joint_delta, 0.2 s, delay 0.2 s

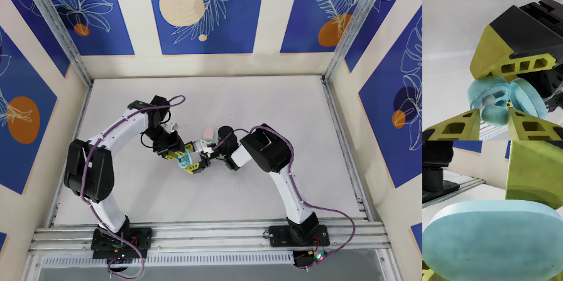R joints 37 134 59 71 -72 -14, 264 97 79, -33 94 -2, 93 33 19, 58. L joints -21 100 77 -66 30 -26, 267 110 122, -16 -46 -87, 13 -89 44, 19. Camera -179 -9 961, 52 0 -86, -2 -100 -1

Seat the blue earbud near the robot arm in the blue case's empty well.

R500500500500500500460 L494504506495497494496
